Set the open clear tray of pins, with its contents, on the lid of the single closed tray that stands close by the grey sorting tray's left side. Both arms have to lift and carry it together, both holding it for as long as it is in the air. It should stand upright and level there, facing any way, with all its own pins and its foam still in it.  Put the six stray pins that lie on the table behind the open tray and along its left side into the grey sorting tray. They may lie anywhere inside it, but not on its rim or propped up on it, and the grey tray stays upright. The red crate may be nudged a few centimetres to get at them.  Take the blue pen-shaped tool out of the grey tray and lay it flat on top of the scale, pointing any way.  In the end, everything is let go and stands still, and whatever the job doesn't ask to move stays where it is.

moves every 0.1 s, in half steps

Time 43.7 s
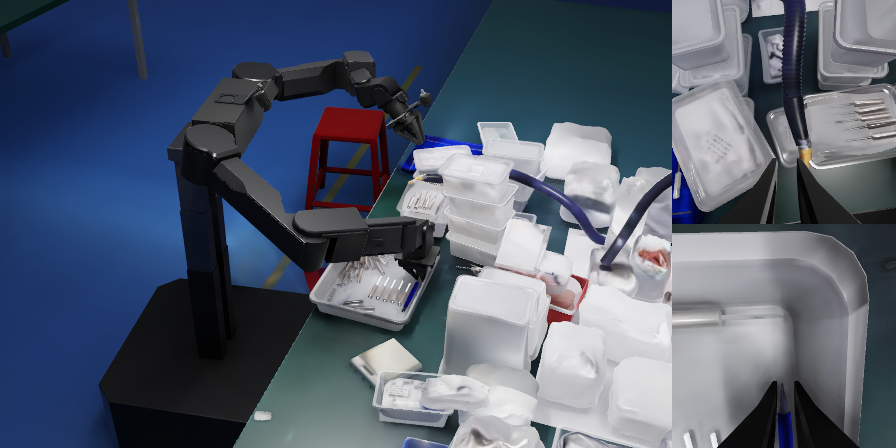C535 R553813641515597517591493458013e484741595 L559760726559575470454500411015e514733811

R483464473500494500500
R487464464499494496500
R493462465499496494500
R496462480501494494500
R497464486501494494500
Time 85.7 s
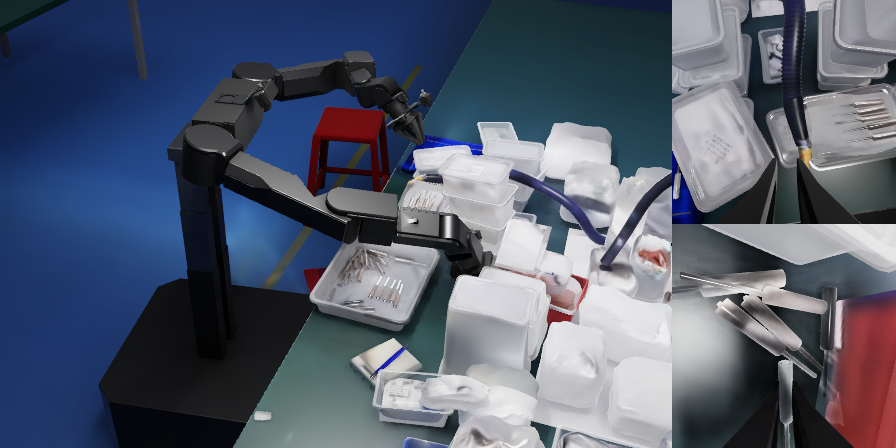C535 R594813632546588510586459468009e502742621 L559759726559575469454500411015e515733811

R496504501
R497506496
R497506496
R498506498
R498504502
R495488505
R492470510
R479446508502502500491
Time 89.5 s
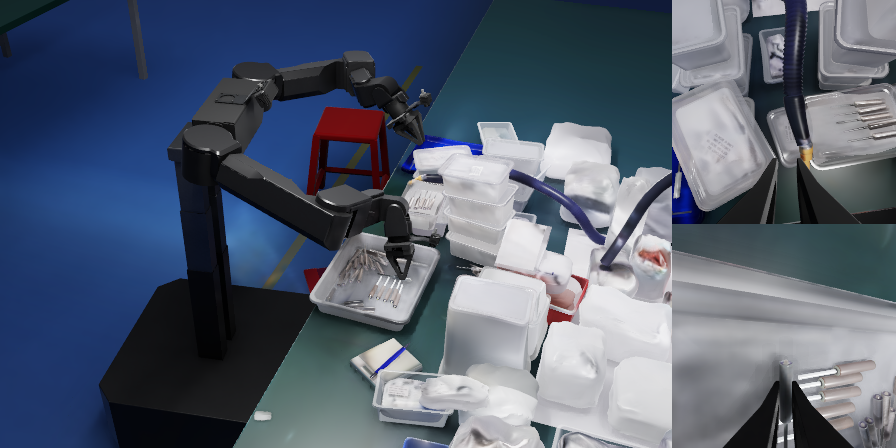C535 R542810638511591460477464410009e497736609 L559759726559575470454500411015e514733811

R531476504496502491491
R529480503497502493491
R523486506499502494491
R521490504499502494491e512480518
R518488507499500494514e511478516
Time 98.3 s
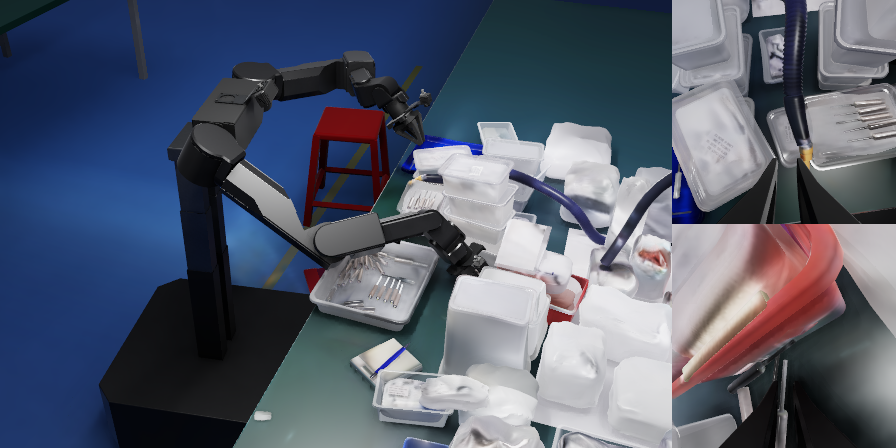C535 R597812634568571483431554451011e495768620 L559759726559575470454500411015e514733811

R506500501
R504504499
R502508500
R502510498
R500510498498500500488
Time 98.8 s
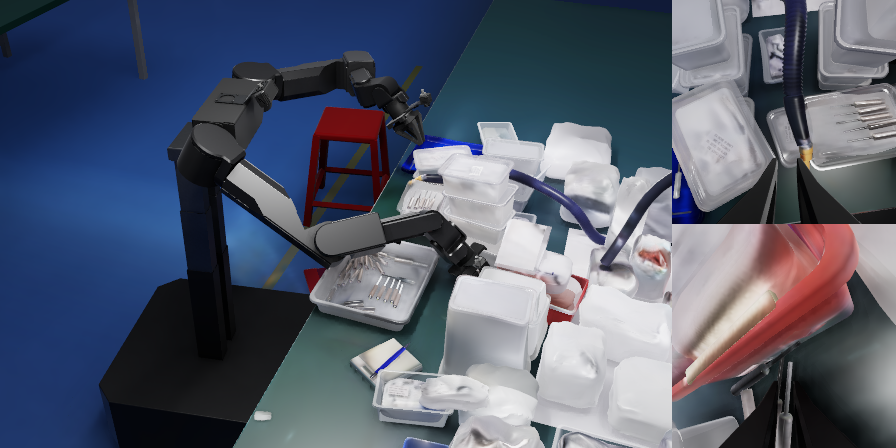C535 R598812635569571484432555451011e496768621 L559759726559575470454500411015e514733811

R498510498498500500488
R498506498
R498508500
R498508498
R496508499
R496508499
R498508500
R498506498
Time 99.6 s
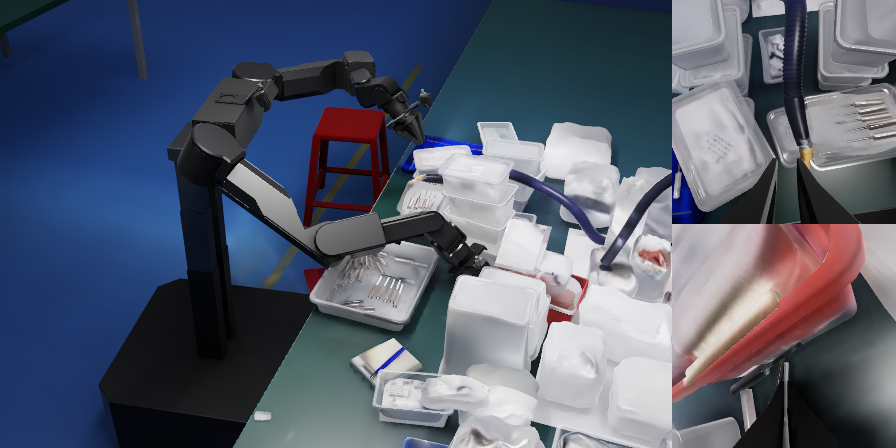C535 R598812635569570483433555450002e496768621 L559759726559575470454500411015e514733811

R498506498
R497506496
R498506498
R498506498
R498506498
R498506498
R498504498
R498504498
R498504498
R498504498
R498504498
R498504498
R498504498
R487490496
R478476494
R478446502502494498498
R483418505503492495498
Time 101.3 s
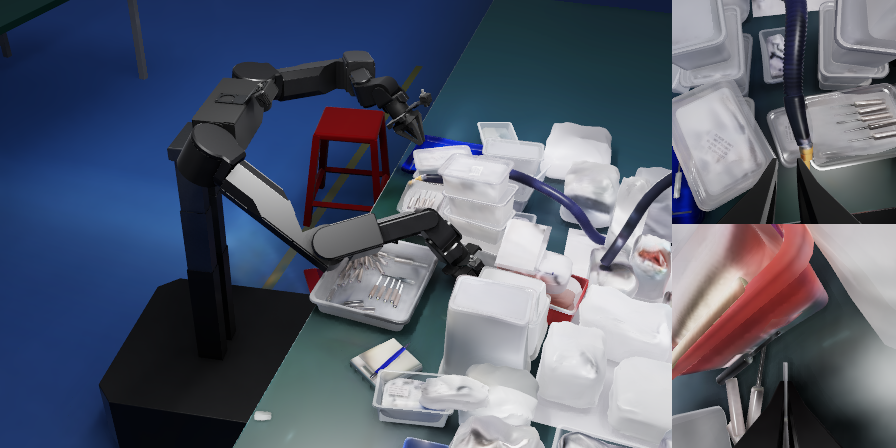C535 R593812633565574482429550451002e494768618 L559759726559575470454500411015e514733811

R492392512500490492498
R503370528501486485498
R488366531499480486498
R464372523498478488498
R446406514494478489498
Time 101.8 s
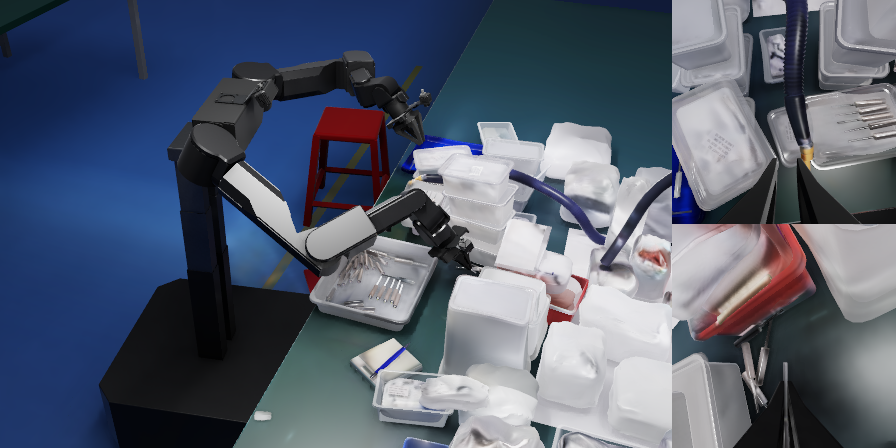C535 R582799636563577487432546444002e490764610 L559759726559575470455500411015e514733811

R444430517492478489498
R439446524495478493498
R463460521497484494498
R463462517497484494498
R446460516495480495498
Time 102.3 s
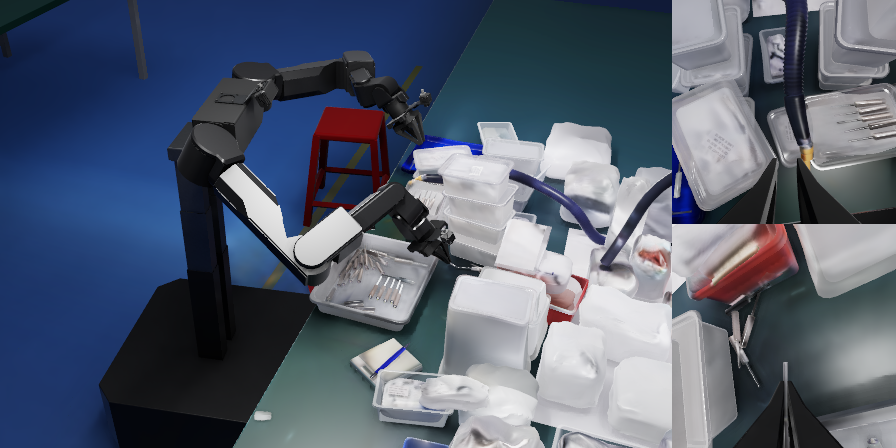C535 R569796638562578491437542434002e484763601 L559759726559575470454500411015e514733811

R431460513493478495498
R457464510495486495498
R461462520497484493498
R447464518495480495498
R427468514493478497498
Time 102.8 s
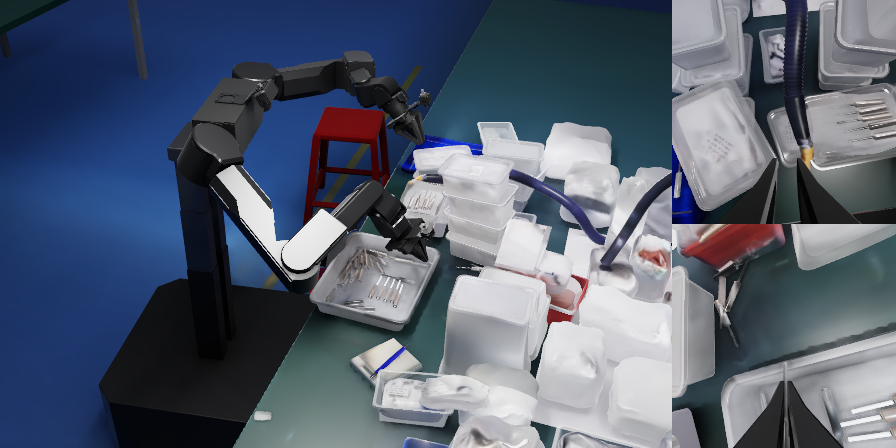C535 R556796639560580493443536427002e478761595 L559759726559575470454500411015e514733811

R457466510495486495498
R465484519497482493498
R459504518497478494498
R461504510497484496498
R488504502499490494498
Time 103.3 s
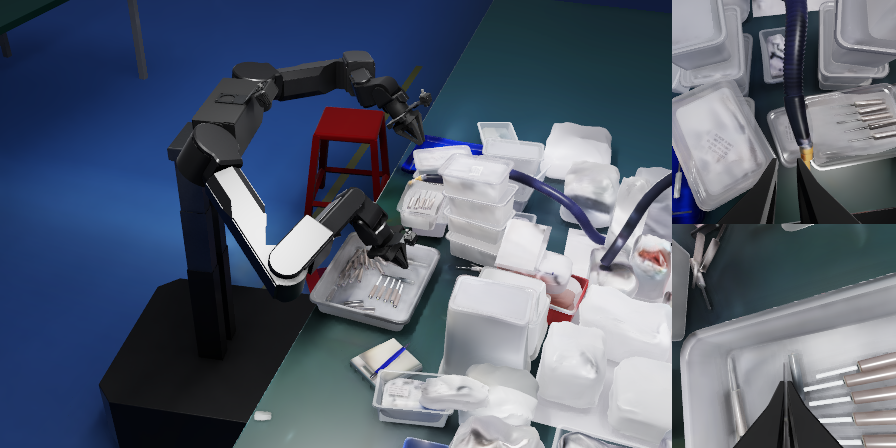C535 R544802640558582496450532419002e471762590 L559759726559575470454500411015e514733811

R512500512502490489498
R513510502500494492498
R511502496499498494498
R514494489499500494498
R517490495500498492498
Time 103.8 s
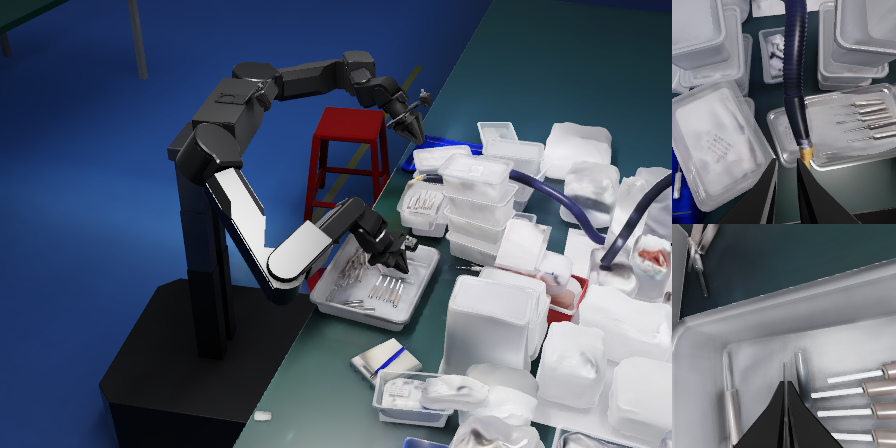C535 R545808642559581500454533418002e470764590 L559759726559575470454500411015e514733811

R513492495500498492498
R513490493498498492498
R513486495498498492498
R513488493501498494498
R513486495501498494498
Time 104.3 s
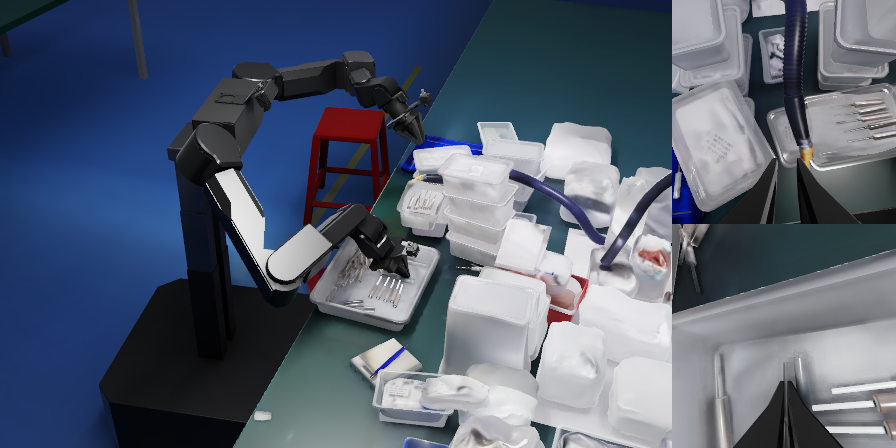C535 R546812642559581501455534417002e469766590 L559759726559575470454500411015e514733811

R513480491498500492514
R511478494498500492510
R509478496499500494507
R509478494
R509478496
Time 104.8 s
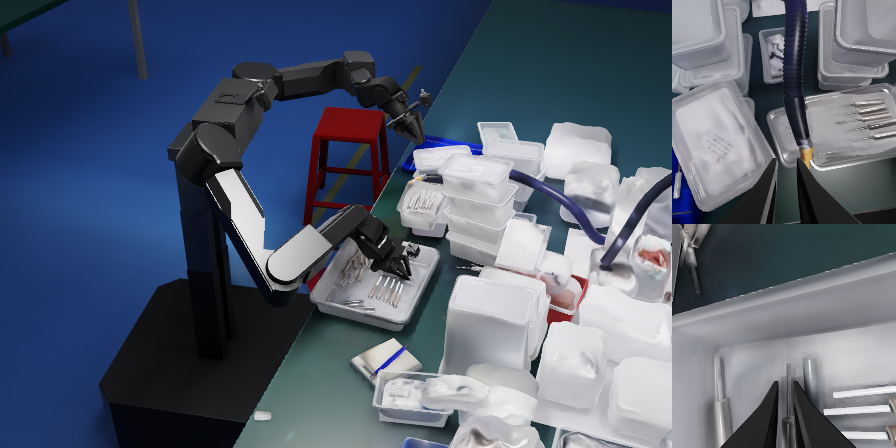C535 R546812642560580501456534417011e470765590 L559759726559575470454500411015e514733811

R509478496
R509478496
R509478496
R509478496
R509478496
R509478496
R509478496
R509478496
R509478496
R509478496
R509478496
R509478496
R509478496
R509478496
R515454495501502494500
R521432494501504494500
R534398496502506489500
R549366503505506485500
R575376510510514478500
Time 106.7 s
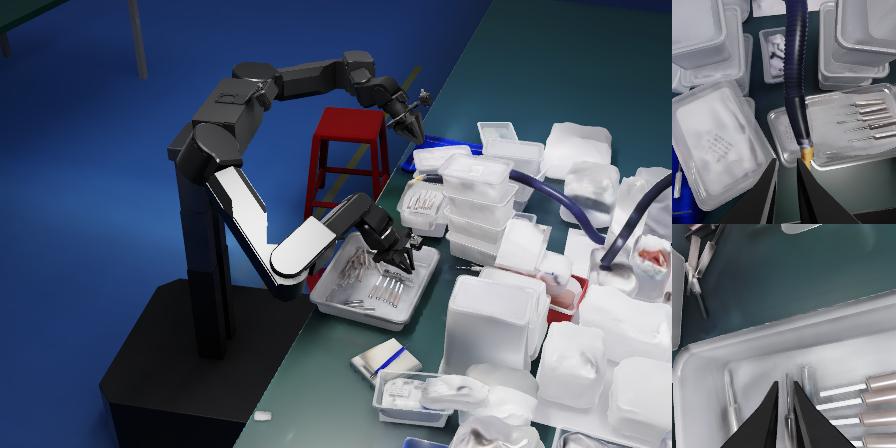C535 R549801638559581495448533421010e473762591 L559759726559575470454500411015e514733811

R590408511510520476500
R567446512510516486500
R568458503510520486500
R582456490508528480500
R566464504510520486500
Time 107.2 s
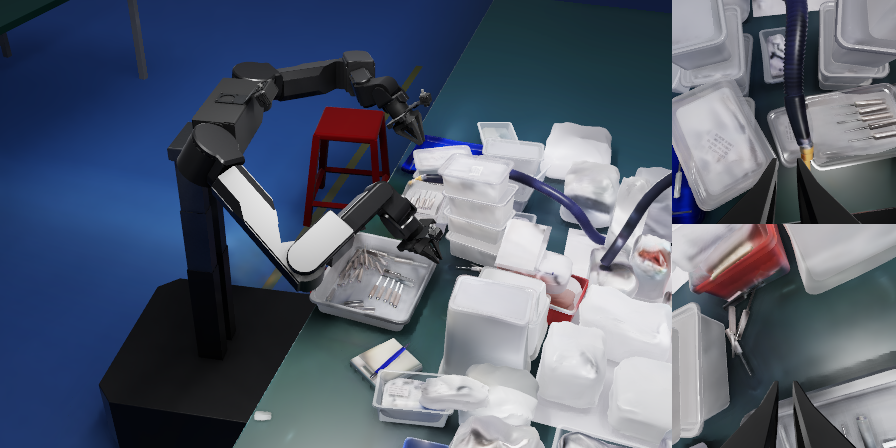C535 R564795637564576487438542433010e481766600 L559759726559575470454500411015e514733811

R562472504508518488500
R576464492507526482500
R565466500510520486500
R564472506510520486500
R576466492507528482500
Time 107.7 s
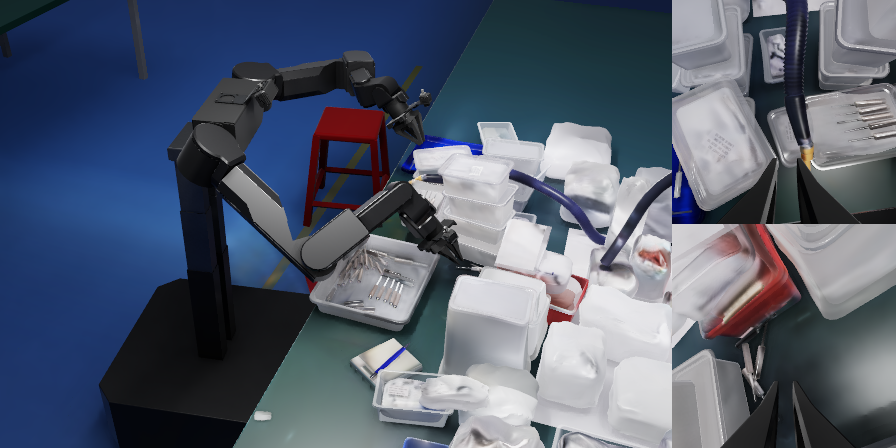C535 R577795636566572477430548447010e488771611 L559759726559575470455500411015e514733811

R562470502510520486500e533494545
R550486507506510491500e524488528
R549488489504508489500
R547486489502508489500
R535472503502504489500
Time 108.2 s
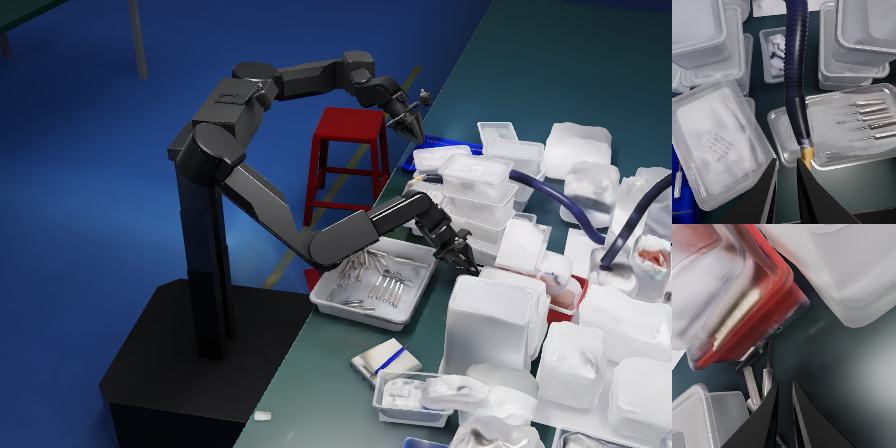C535 R587803635564571471425551458010e492773620 L559759726559575470455500411015e514733811

R533468504502502489500
R535464500502500489500
R532466498502500491500
R533458500502500489500
R531450504500498488500
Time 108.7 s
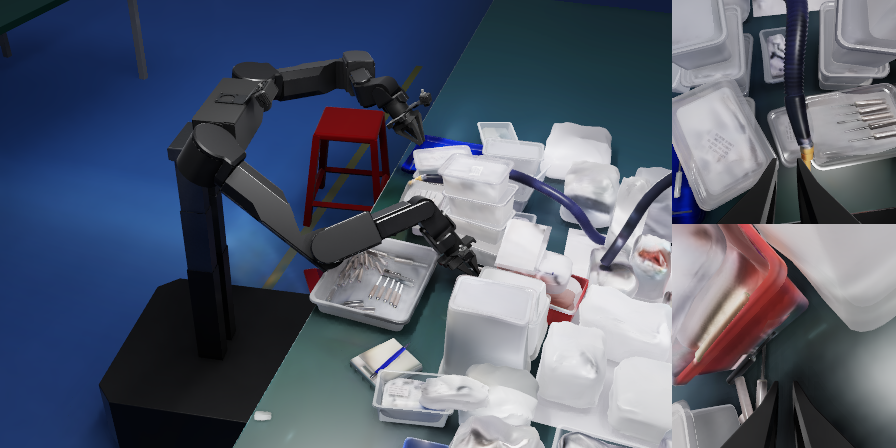C535 R590807634564571471424551460010e494773622 L559759726559575470455500411015e514733811

R532450508500498488500
R534450506500498488500
R536452505500498490500
R536450505500498490500
R532446506500498488500
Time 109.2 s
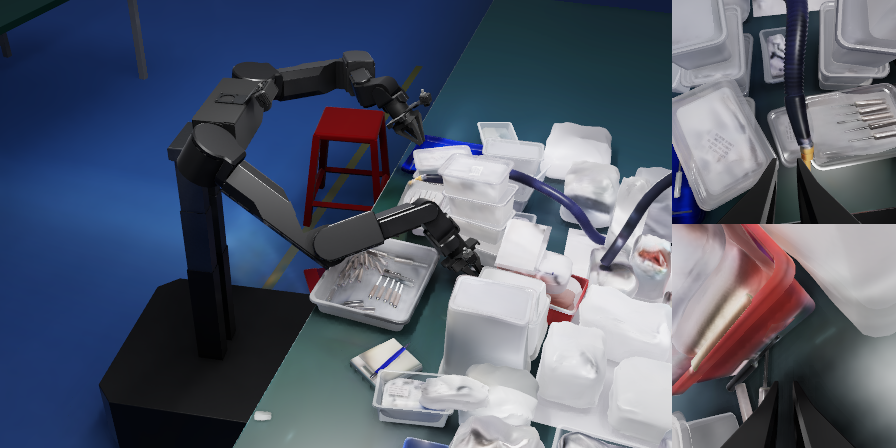C535 R592809634564571471424552460010e495772623 L559759726559575470455500411015e514733811

R526444507500498488500
R524446508500498488500
R524446508500498490500
R522446510500498490500
R524444510500498488500
R520452508502496489500
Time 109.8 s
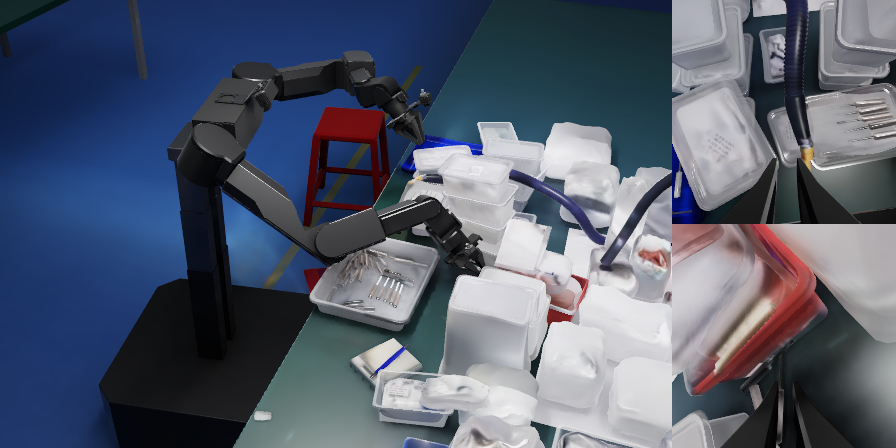C535 R595805634566569471426553459010e496770623 L559759726559575470455500411015e514733811

R509474504
R504488499
R502490500
R502490500
R502492500
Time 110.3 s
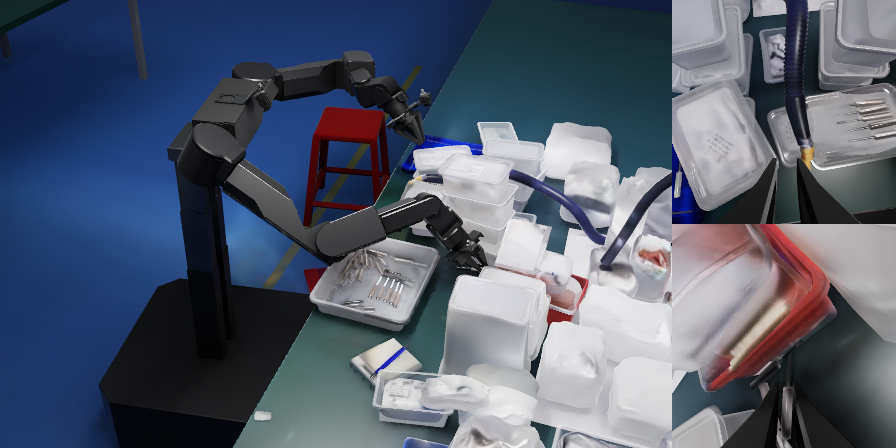C535 R595803635567569472427554459010e496770623 L559759726559575470455500411015e514733811

R502494498
hold
hold
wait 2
R507518495
R513534493498502500500
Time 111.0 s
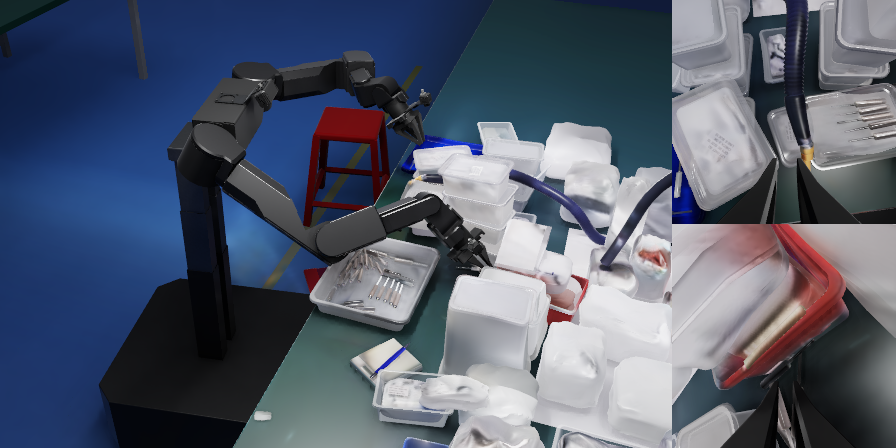C535 R597802635570566473429557458010e496770624 L559759726559575470455500411015e514733811

R505536493497504507500
R502544498500504508500
R509538506
R507540505
R502532502497502507500
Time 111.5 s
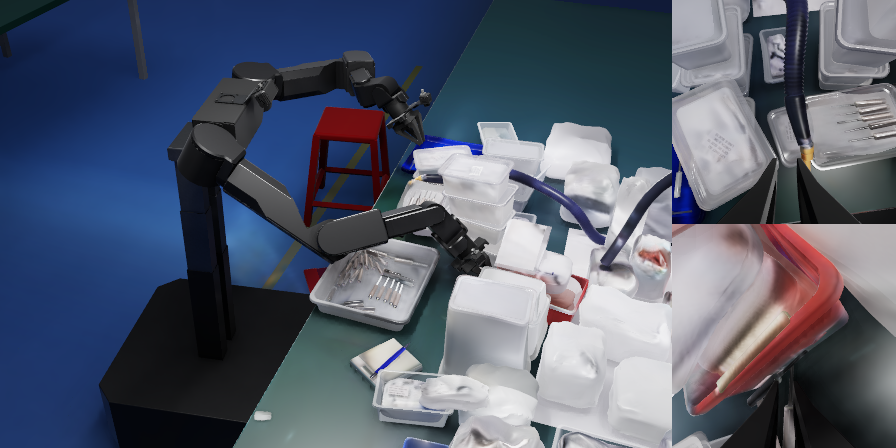C535 R599808633568568472428557460010e497770625 L559759726559575470455500411015e514733811

R502526502497502505500
R509520504
R505520505
R501520504497500505500
R503518506
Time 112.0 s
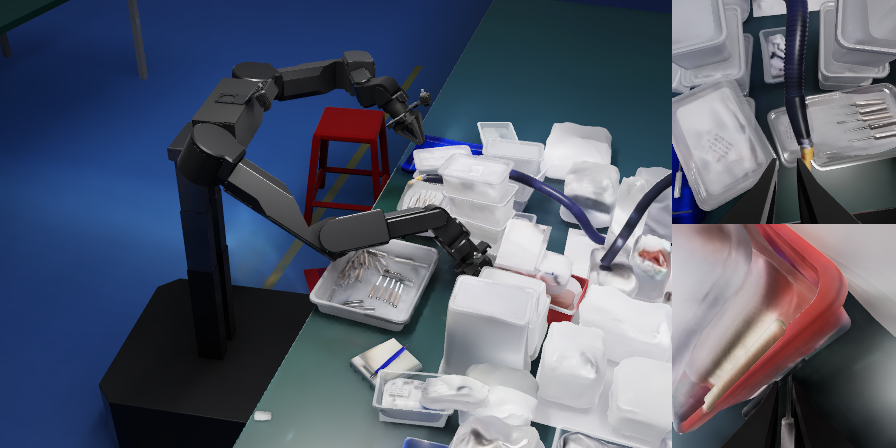C535 R601810632568567471428557461010e498769627 L559759726559575470455500411015e514733811

R502520508
R500518510
R498522509
R497526507
R495524507497500505489
